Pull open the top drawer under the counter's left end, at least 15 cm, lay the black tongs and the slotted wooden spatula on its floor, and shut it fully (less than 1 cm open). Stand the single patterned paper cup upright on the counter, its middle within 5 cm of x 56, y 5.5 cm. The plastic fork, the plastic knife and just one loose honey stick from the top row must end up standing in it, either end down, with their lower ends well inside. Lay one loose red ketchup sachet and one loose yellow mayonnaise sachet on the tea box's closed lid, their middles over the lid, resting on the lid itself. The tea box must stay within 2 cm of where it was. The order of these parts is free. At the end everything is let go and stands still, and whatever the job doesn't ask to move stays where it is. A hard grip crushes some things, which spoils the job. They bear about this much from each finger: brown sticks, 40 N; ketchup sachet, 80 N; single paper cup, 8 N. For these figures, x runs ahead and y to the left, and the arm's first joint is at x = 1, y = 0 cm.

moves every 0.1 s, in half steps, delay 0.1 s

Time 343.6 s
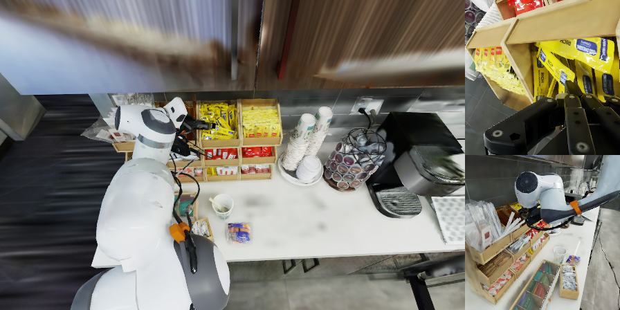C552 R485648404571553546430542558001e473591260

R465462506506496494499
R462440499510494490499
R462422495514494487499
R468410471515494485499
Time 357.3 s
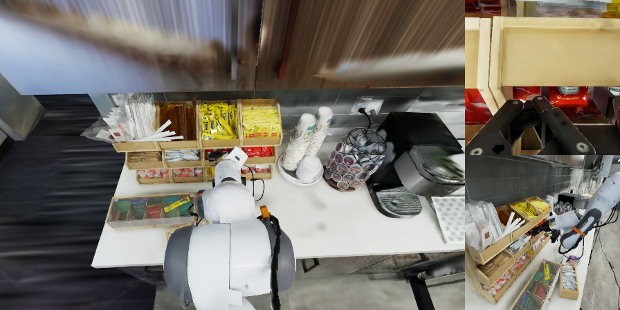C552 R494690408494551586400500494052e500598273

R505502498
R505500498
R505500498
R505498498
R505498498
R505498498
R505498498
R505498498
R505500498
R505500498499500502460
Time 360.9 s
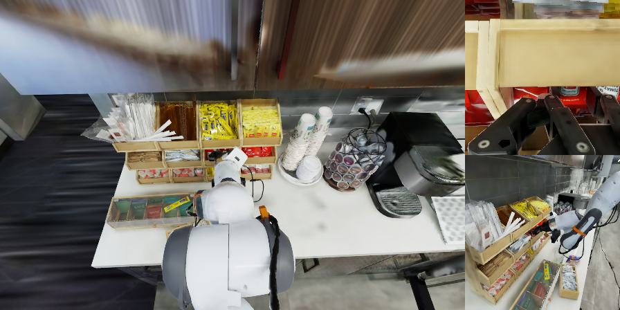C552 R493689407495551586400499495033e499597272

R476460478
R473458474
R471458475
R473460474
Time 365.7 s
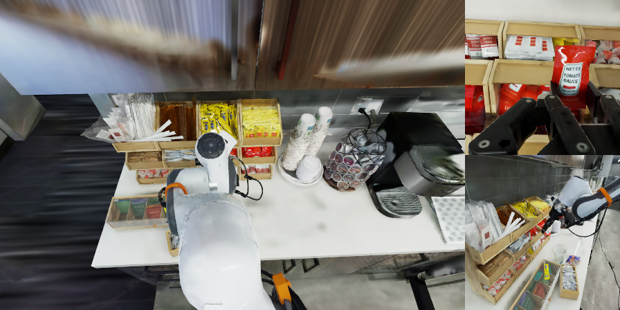C552 R480676375496591542401502488032e498575240

R349538430471478495490
R349538430473480494490
R351538434476482494490
R353538440476482494490
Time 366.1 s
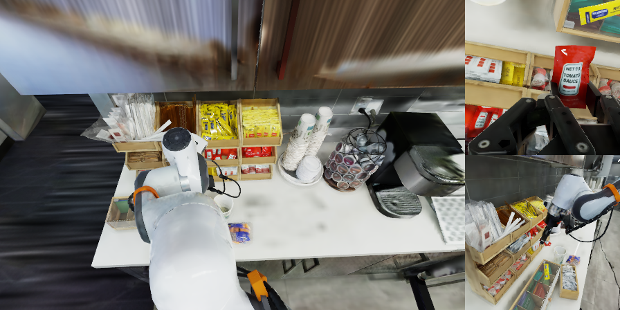C552 R455679364493595529404501474032e494575240

R353542444477482492490
R353544449475482491490
R361562458477484492490
R371576465480486491490
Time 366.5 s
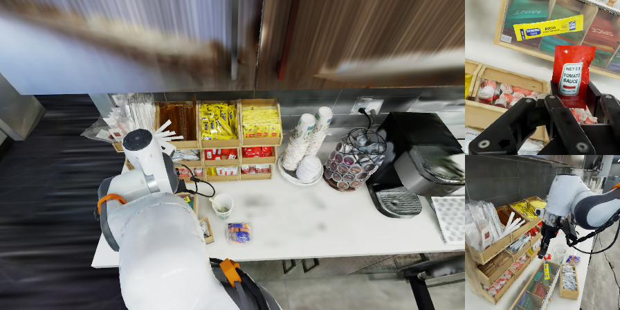C552 R432682353493598518408500462032e490577243

R398606483485492494490
R421628493489496494490
R451630505493502496490
R470622513
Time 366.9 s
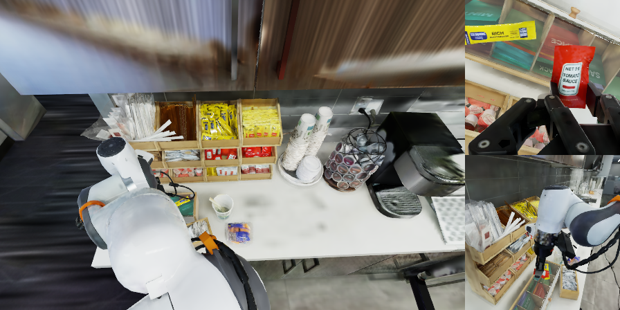C552 R418694348495599511410500456033e486582251

R483596518
R492572518
R494546515
R495528513
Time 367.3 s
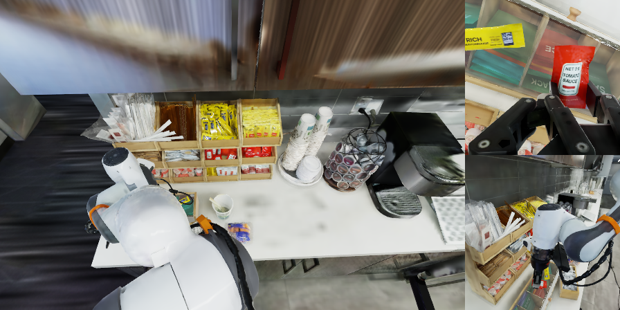C552 R417704349495599509410499456033e484586257

R496520511
R497518510
R498520508
R499522506
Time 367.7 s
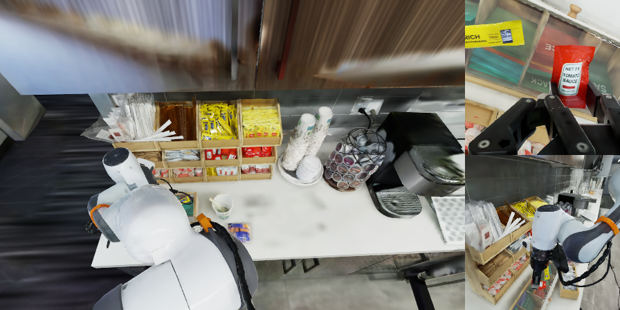C552 R416705350494599510410499456033e484587258

R497520505
R498516504
R499510502
hold
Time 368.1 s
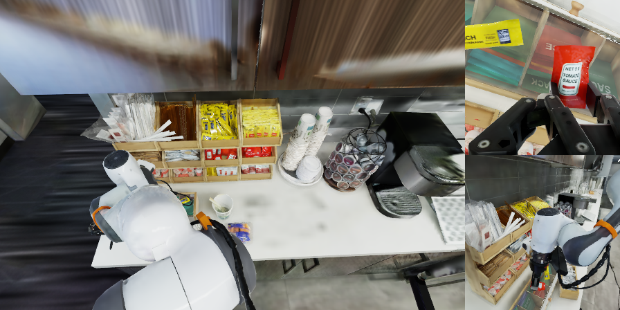C552 R416708350495599511409500458033e483588259

hold
R500496500
R500496500
R501496498
R501496498
R501496498
R501496498
R503496499
R503496499
R504498497500500500523
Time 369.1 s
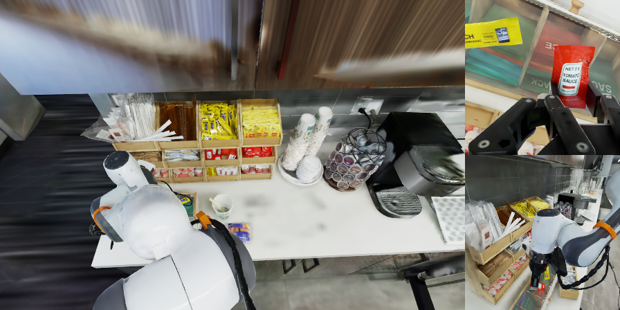C552 R416708351495599511409500458033e483588260

R504498497498498499523
R504498497498498499523
R504498497498498499516
R504498497498498499506
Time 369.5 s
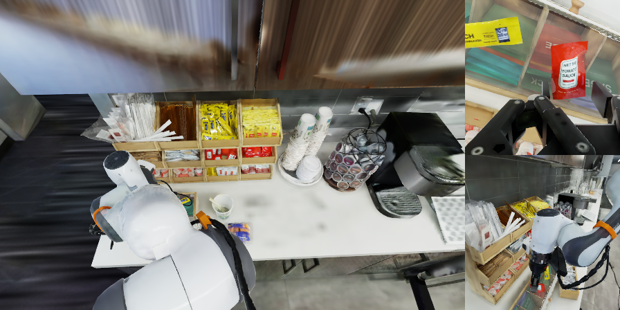C552 R416708351495599511409500458056e483588260

R504498497
R504500497
R502500496
R502500496
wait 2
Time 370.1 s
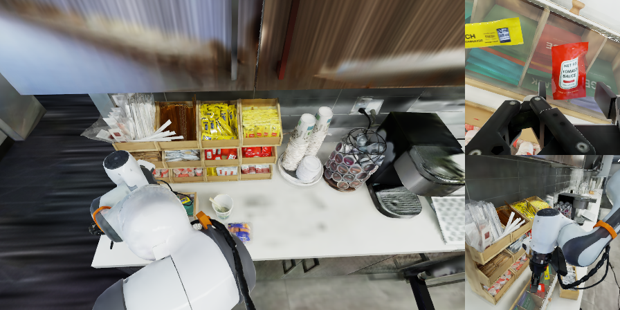C552 R416707350495599511409500458056e483588259

hold
R500480500
R500460500
R511420504508498502500
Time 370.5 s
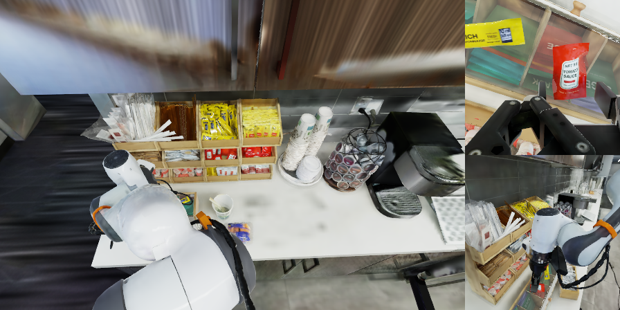C552 R416706351496599511410501457056e484587258

R523388508517496507500
R557368517534492512489
R591364521548490517489
R609362526548500520464
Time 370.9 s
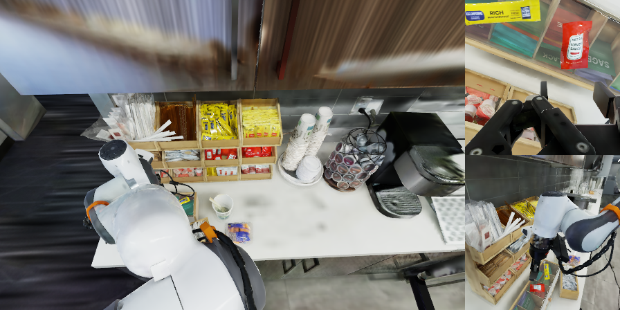C552 R421688357490597523411502454044e487581249

R615362527544510520473
R609360535537522520460
R600358546531528522468
R598368563529532523478
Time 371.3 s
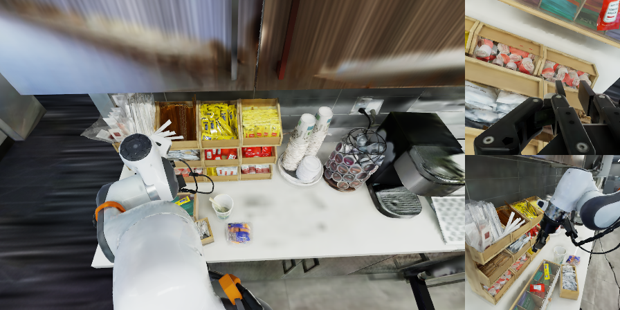C552 R436669363485590540408502460017e492574236

R598378579527532522488
R598394595528532520500
R597402610526532519500
R590412623528532520500
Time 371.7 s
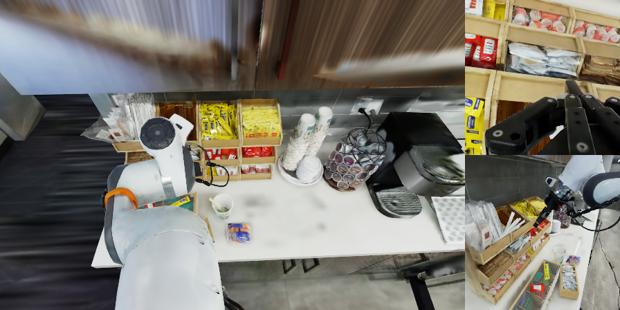C552 R454647375485582555403498476000e494572229

R583418632529530523500
R542442644535518531500
R505462653541506538500
R473494652536498534500
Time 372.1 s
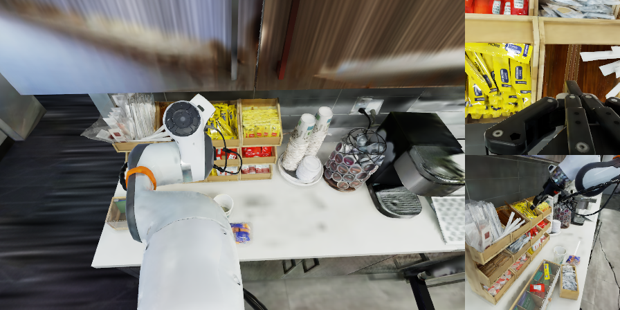C552 R464635389484573567401491486000e496573233

R461514650531496526500
R464522628520498518500
R471520607514500512500
R484512575510502508500
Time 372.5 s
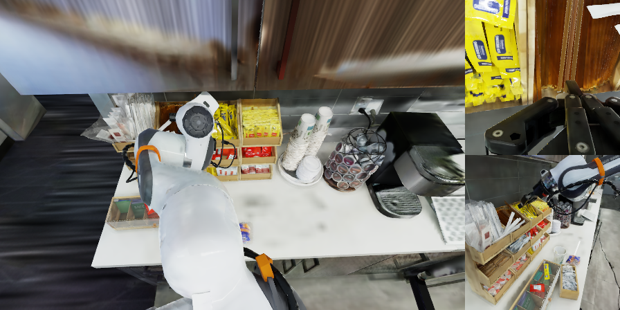C552 R459637406474562574403481482000e497579247

R492502552509502505500
R494498536510502503500
R495498525508502502500
R497502521508502502500
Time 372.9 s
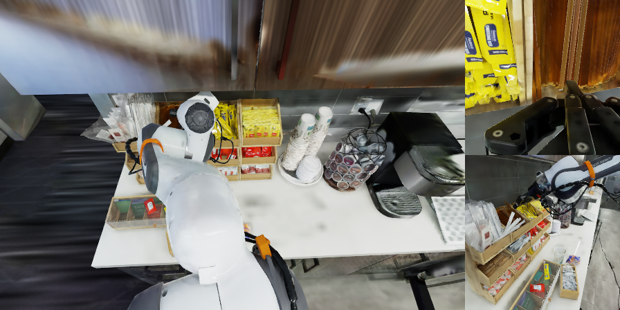C552 R458637410473560575404480482000e497581252

R496504520506502501500
R497506519
R497506514
R500504509
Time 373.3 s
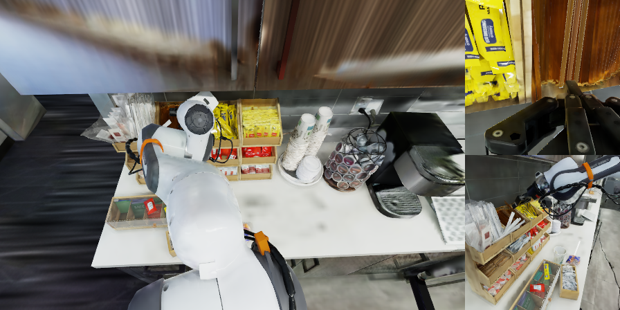C552 R457637412473558577404480482000e497582254

R503500504
R503498499
R502496496
R502498496
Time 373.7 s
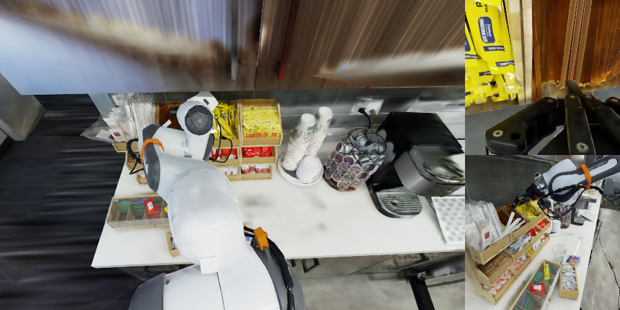C552 R457637413473558577404480482000e497583255

R503500495
R503500495
R503500495
R501500494
R500500496
R500500496
R498504499
R495510504
R492518514
R487526523
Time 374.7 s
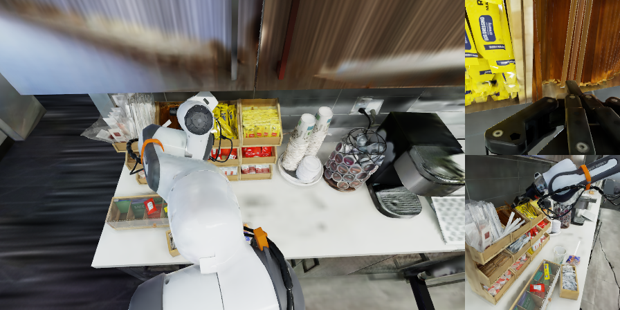C552 R457637413474558577404480482000e496583255

R487530532
R486530538
R488524539
R491518536
